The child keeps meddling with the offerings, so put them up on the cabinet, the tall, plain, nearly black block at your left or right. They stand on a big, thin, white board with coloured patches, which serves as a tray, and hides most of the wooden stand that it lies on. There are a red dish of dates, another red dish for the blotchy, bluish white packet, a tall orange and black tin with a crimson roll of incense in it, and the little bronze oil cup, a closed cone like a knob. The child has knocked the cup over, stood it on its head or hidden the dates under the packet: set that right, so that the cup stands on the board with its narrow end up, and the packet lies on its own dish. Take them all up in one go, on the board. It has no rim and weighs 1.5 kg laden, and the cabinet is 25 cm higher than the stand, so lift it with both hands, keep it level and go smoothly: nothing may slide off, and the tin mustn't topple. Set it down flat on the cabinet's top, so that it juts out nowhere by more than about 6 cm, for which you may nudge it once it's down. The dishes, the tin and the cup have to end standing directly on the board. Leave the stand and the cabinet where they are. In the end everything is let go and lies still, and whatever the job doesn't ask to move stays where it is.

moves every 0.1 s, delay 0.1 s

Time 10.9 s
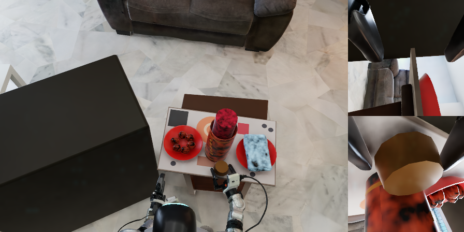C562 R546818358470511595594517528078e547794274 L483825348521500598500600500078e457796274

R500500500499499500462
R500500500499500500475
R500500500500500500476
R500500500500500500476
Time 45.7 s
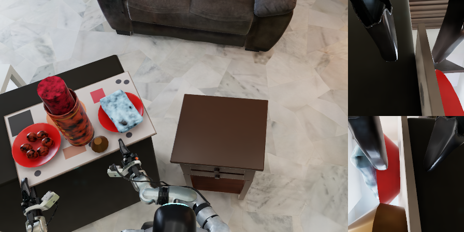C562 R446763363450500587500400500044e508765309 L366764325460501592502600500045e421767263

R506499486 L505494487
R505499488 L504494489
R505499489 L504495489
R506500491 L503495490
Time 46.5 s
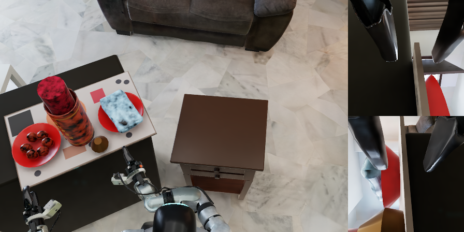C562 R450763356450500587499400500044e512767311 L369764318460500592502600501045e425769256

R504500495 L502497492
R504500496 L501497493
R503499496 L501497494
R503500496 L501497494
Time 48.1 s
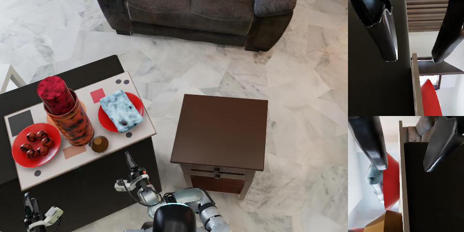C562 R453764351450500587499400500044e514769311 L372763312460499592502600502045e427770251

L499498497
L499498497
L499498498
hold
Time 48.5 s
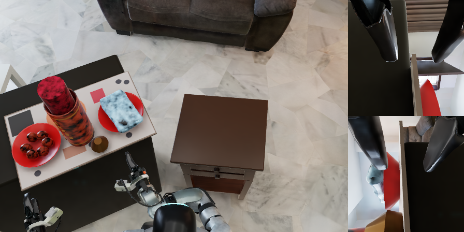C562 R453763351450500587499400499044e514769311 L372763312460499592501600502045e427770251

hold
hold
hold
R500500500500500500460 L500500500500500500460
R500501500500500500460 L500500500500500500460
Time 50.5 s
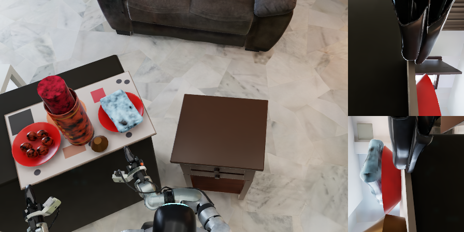C562 R451763359452499588500400499000e512768310 L369761321460496592502600505000e424769258

R495501509 L496505511
R495502509 L496504512
R497502506 L498505508
R499503503 L499505505
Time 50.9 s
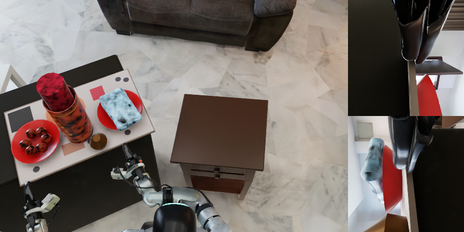C562 R449762362451499587500400499000e511768310 L367761323460497592502600504000e423768260

R500503501 L500504503
R500503500 L500502503
R501503497 L502501500
R502503494 L503501497
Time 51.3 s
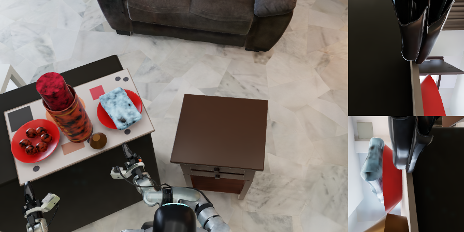C562 R449762362451499587500400499000e511768310 L367762323460498592502600503000e422768260

R502502491 L505500495
R501501491 L504499494
R501500492 L503498495
R501500492 L502497495
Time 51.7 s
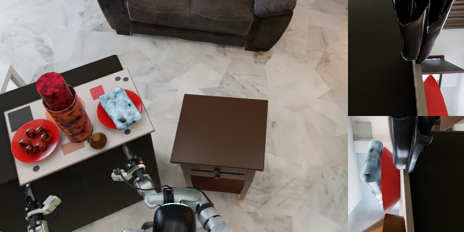C562 R450763360451500587500400500000e512768310 L368763322460499592502600501000e423769259

R502500493 L502497495
R502500493 L503497495
R501500494 L503497496
R501500494 L503498496
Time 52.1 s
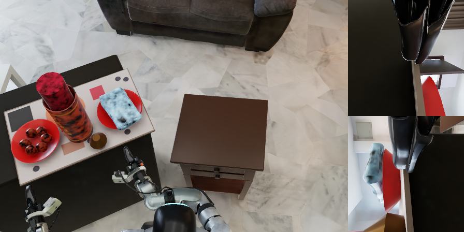C562 R451763358451500587500400500000e513768310 L369763320460499592501600501000e424769257

R501501494 L502498496
R501501494 L502498496
R501501495 L502498497
R501500495 L502498496
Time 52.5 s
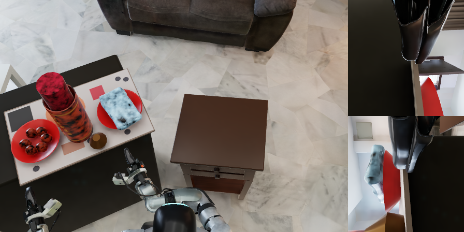C562 R451763356451500587500400500000e513769310 L369763319460499591501600502000e425769256

R501500495 L502498496
R501500495 L502498496
R501500495 L502498497
R501500495 L502498496
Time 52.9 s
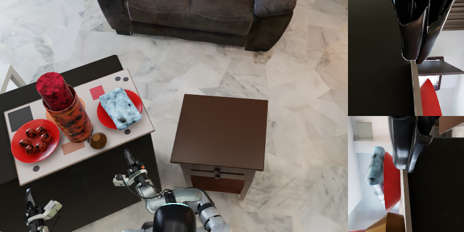C562 R452763355451500587500400500000e513769310 L370763317459499591501600502000e425770255

R501500495 L502498496
R500500497e501505497 L502499498
R500500498e500505497 L502498499
hold
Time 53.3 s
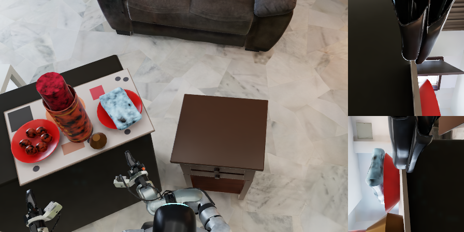C562 R453763354451501587500400500000e514769310 L370763316459499591501600502000e426770254

hold
hold
hold
hold
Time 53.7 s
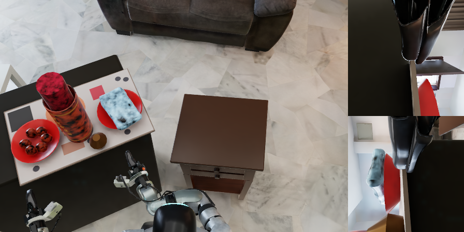C562 R453763354451500587500400500000e514770310 L371762316460499592501600502000e426770254

hold
hold
hold
R500501500500500500540 L500501500500500500540
R500501500500500500540 L500501500500500500540
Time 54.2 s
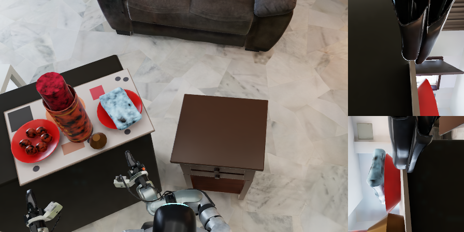C562 R453763354451500587500400500005e514770310 L371762316460499592501600502005e426770254

R500500500500500500540 L500500500500500500540
R499499500500500500529 L500500501500500501530
R500499500500500500516 L500500501500500501517
R500499500500500500506 L500500500500500500507
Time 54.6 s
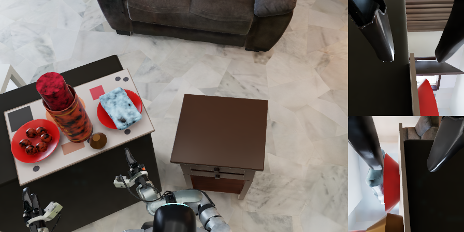C562 R453763354451500587500400500056e514770310 L371762316460498592501600503056e426770254

L500501500
L500501500
hold
hold
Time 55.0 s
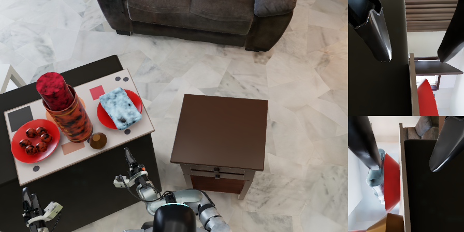C562 R453763354451500587500400500059e514770310 L371762316460498591501600503060e426770254

hold
hold
hold
hold
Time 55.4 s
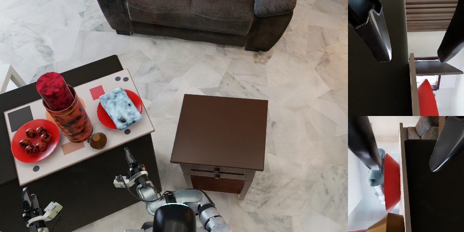C562 R453763354451500587500400500059e514770310 L371762316460498592501600502060e426770254

hold
hold
hold
hold
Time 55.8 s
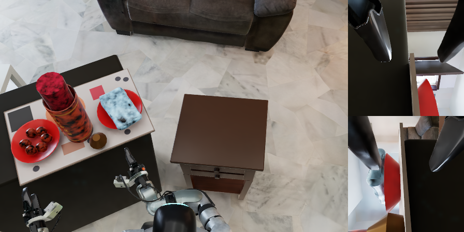C562 R453763354451500587500400500059e514770310 L371762316460498592501600502060e426770254

hold
hold
hold
hold
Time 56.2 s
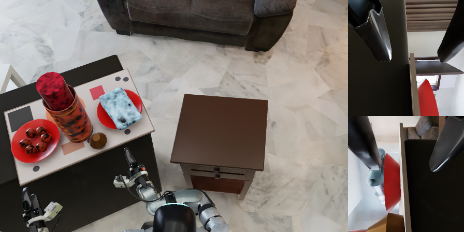C562 R453763354451500587500400500059e514770310 L371762316460498592501600502060e426770254

done
